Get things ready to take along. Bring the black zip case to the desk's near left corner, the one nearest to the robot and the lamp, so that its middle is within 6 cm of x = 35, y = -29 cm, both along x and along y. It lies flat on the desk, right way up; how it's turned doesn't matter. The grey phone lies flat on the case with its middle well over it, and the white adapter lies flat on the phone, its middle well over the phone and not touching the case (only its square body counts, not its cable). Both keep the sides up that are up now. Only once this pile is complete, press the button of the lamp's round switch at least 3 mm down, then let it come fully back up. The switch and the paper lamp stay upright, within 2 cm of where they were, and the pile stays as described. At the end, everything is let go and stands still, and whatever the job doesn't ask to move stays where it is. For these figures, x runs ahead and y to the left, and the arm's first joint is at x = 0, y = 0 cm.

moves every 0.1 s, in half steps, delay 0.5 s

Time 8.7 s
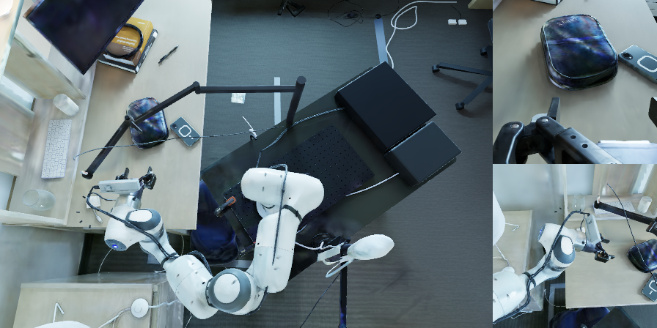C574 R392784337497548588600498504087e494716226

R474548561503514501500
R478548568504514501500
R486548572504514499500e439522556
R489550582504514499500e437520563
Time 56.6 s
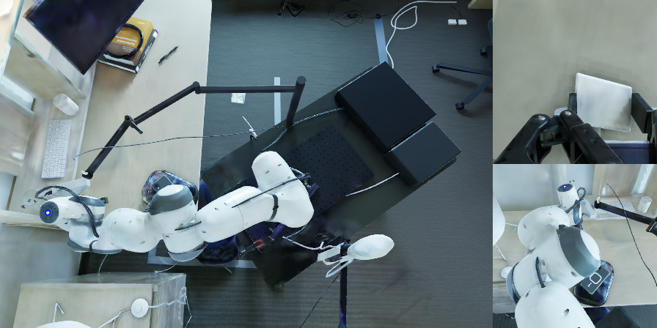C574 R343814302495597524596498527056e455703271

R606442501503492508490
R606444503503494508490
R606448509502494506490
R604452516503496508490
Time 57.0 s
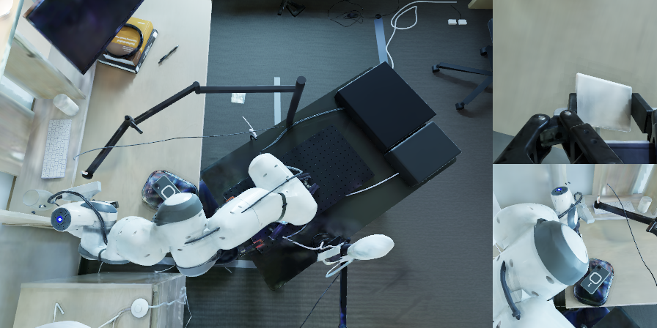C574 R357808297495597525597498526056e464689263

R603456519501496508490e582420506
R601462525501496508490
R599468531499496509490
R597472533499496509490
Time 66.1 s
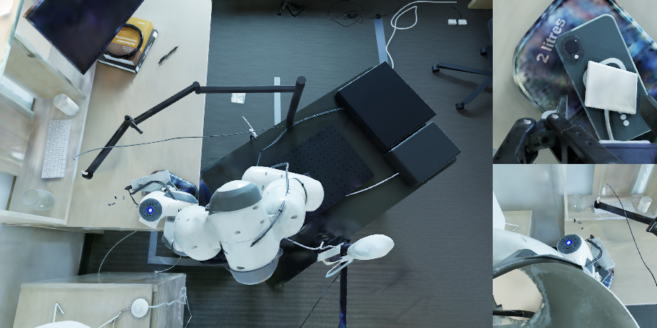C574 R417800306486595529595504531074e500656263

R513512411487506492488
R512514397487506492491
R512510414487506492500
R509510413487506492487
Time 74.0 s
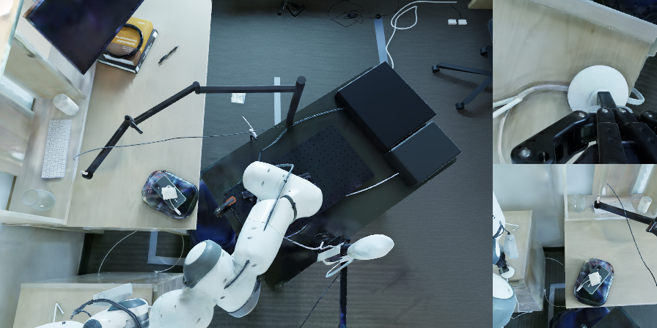C574 R392822198502600502595497530000e485696236

R494542494
R496542493
R494542494
R496542493
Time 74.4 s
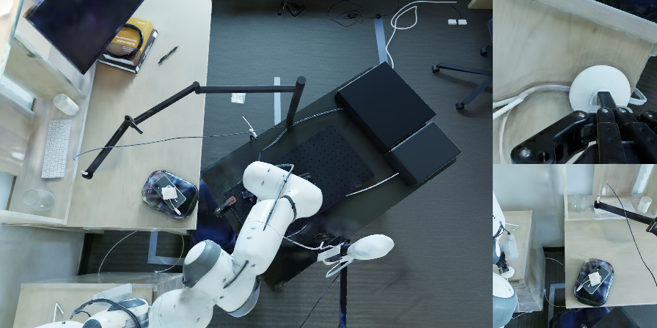C574 R391823198502600501595497530000e484696236

R496542493
R496522495
R499504496
R504468501497502503515
R510432505497502503515
R517404513497502503540
R528388522499500503540
R538398525500500500540
R540414527499500498540
R537448522501500497540
R532472519501500497540
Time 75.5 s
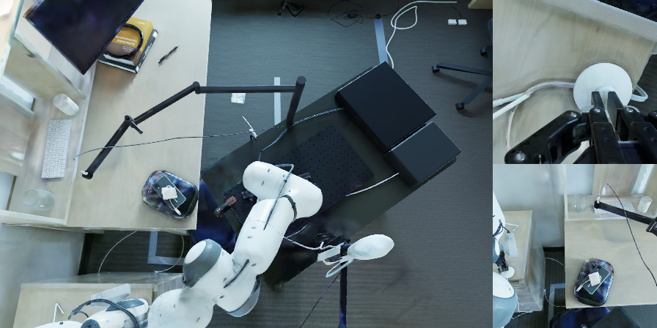C574 R390819197501600500596499530013e485694237

R526490515502500499540
R521496512502500499531
R518496511502500499522
R516494510500500500513
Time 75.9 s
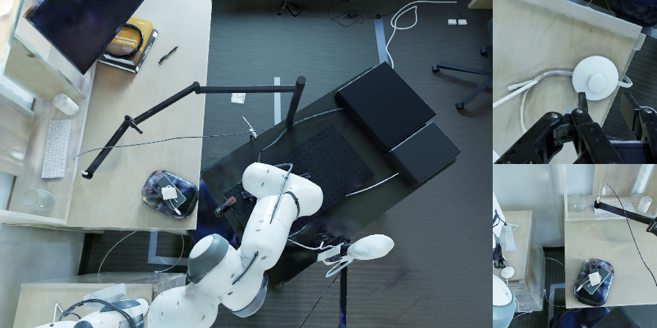C574 R391805199500600499596500530043e489685239

R513492506
R509492503
R504494501
hold
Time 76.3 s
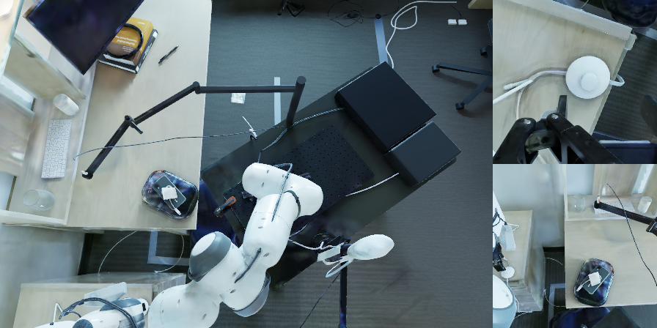C574 R393804200501600500596499529078e490682240

hold
R495502497
R495504497
R494504496
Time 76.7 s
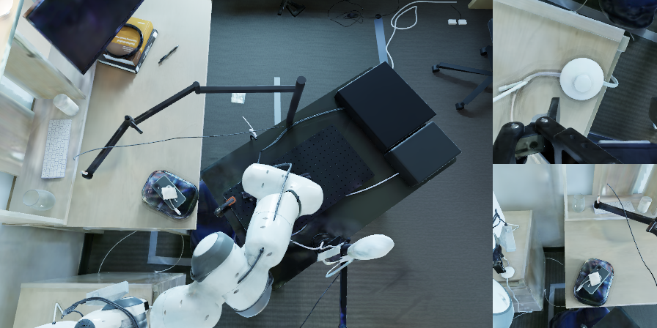C574 R395803201501600500596499529087e492681240

R494504496
R494504496
R497504497
R497504497
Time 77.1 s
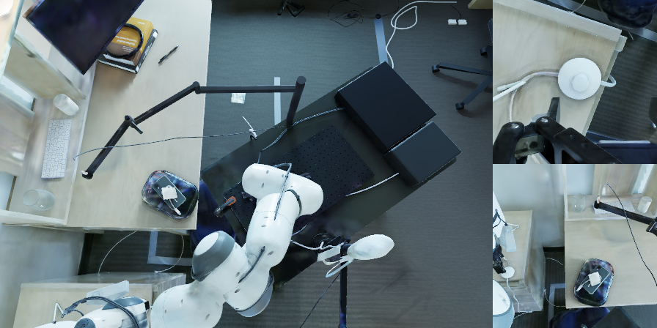C574 R395802201501600500596499529087e492680240

R497504499
R497504499
R497504499
R497504499
R497504499
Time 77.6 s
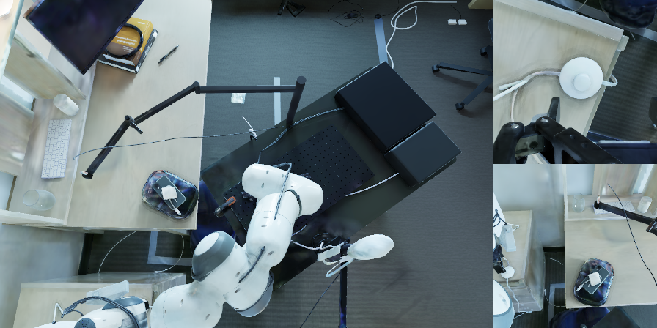C574 R395802201501600500596499529087e492680240

R497504499
R497504499
hold
hold
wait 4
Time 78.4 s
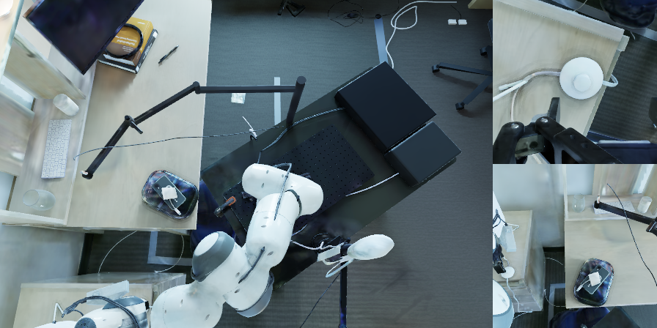C574 R395803201501600500596499529087e492681240

hold
hold
hold
hold
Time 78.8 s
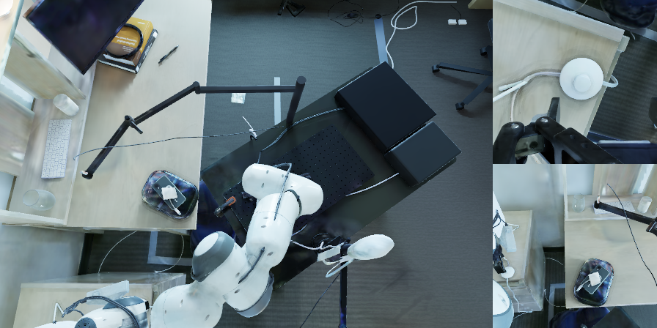C574 R395803201501600500596499529087e492681240

hold
hold
hold
hold
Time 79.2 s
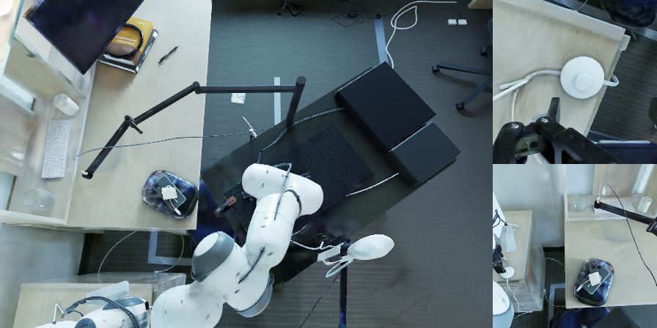C574 R395803201501600500596500530087e492681240

hold
hold
hold
hold
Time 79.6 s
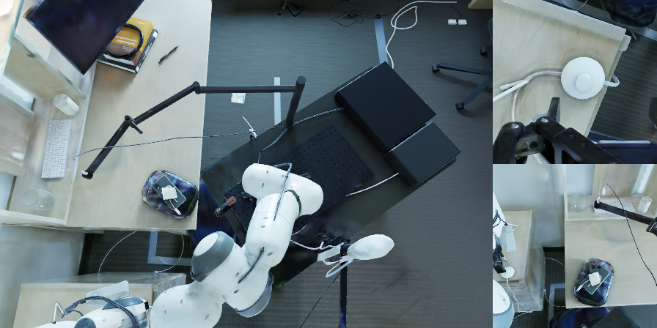C574 R394803201501600499596500529087e492681240

done
